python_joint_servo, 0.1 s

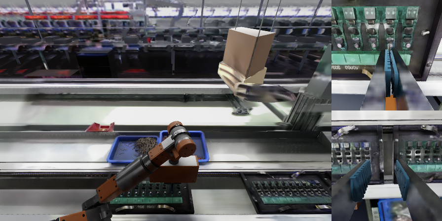R joints 134 -47 -58 -91 21 137 -34, 394 -682 111, 26 0 -96, 0 -100 0, 33. L joints -129 -118 147 -85 -23 127 -74, 400 -22 43, 1 2 -100, 0 -100 -2, 1. Torso joints 65. Base. Camera 53 2 607, 85 -1 -53, -1 -100 0
right.servo_j([2.339, -0.823, -1.014, -1.582, 0.374, 2.387, -0.590])
right.gripper.move(0.033)
left.servo_j([-2.245, -2.060, 2.573, -1.485, -0.397, 2.213, -1.286])
left.gripper.move(0.001)
torso.move(0.065)
base.move(0.000, 0.000, 0.000)

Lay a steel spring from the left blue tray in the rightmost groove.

right.gripper.move(0.034)
left.servo_j([-2.195, -2.088, 2.590, -1.498, -0.363, 2.209, -1.294])
left.gripper.move(0.000)
